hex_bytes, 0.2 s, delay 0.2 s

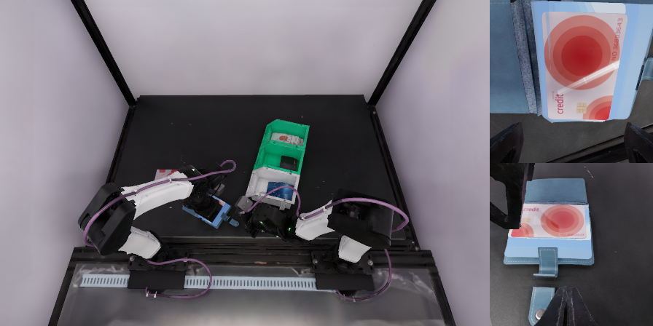R -35 910 333, -73 54 43, 51 0 86, 0. L -157 909 343, 0 100 -1, 87 0 -50, 70. Camera 965, -1 86 51, 100 2 0

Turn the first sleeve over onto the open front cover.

7FF7F9800800800800FFF8057FA8747FF7FE82B320
